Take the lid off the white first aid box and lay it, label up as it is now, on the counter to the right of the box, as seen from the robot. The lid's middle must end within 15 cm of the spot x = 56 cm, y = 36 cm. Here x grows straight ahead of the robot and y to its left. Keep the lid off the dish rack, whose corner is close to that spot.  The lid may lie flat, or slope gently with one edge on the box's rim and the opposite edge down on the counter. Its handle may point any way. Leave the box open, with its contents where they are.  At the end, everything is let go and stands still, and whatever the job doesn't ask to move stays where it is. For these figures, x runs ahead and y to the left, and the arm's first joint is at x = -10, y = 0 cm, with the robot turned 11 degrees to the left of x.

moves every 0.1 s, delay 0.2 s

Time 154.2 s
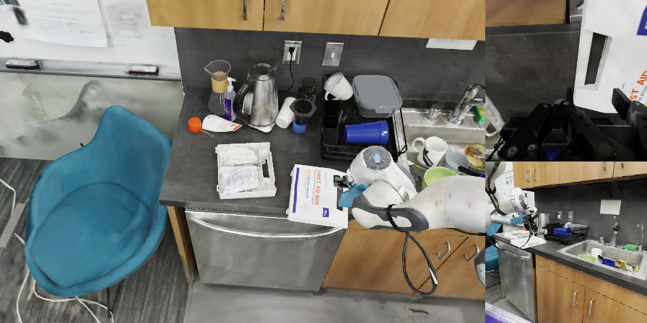C552 R592775442505593537401501513058e633659328

R503498493501503499516
R503506495501503498508
R502507497501503498500
R501505498
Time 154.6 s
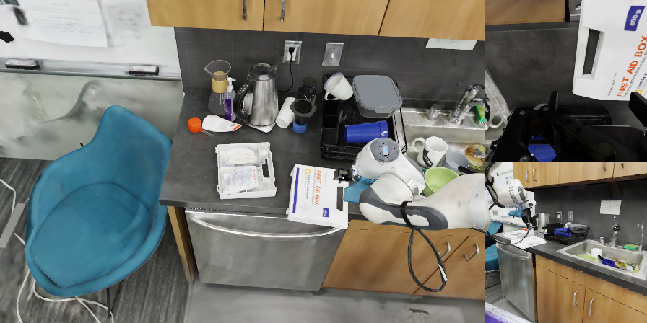C552 R592766440504593537401500512088e639656323

R501504500
R500502501
R500502502
R500501503
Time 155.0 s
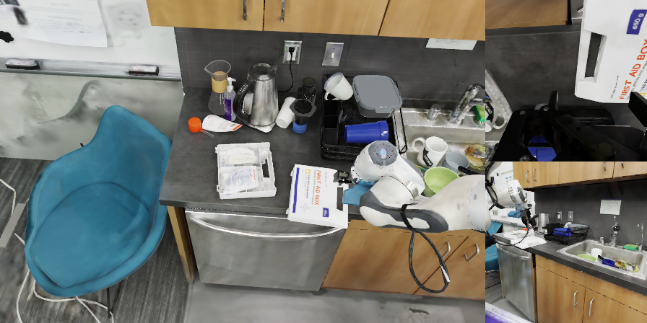C552 R592767439506593537401501515088e639656323

R500501503
R499500503
R499499502
R498499502
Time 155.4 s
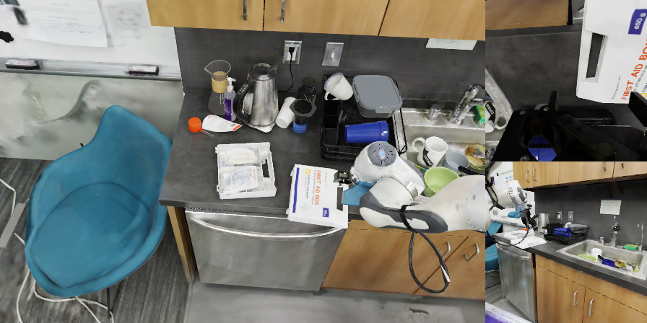C552 R593768439507593537401501515088e639656323

R498498502
R498499502
R499499502
hold
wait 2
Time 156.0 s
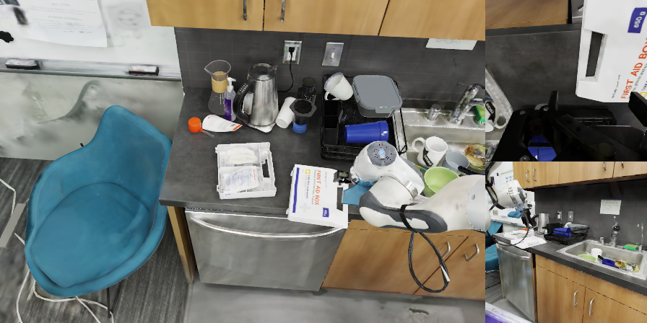C552 R593767439507592538401501515088e639656323

hold
hold
hold
hold
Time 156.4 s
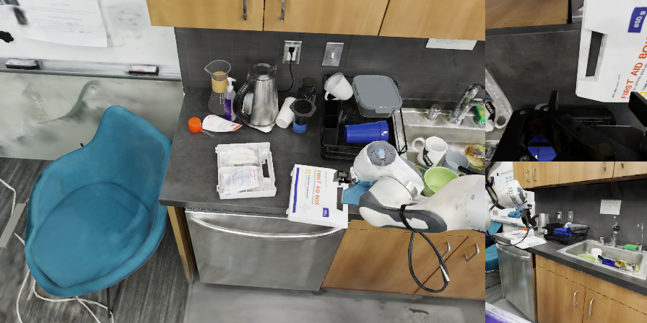C552 R593767439507592538401501515088e639656323

hold
hold
hold
hold
